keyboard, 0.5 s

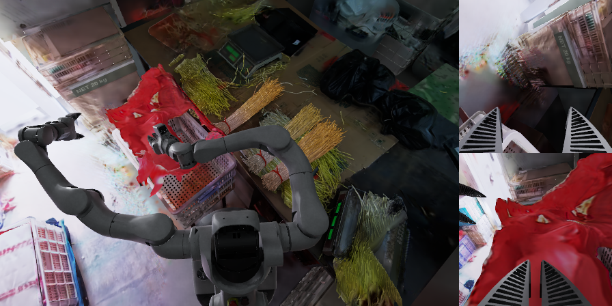R -373 971 586, -61 55 57, 75 20 63, 15. L -746 987 662, -13 76 64, 1 -65 76, 101. Camera 1179, -1 89 46, 100 1 0

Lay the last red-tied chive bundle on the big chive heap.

R> d2 f122 s6 i2 e1 j1 x2 L> z2
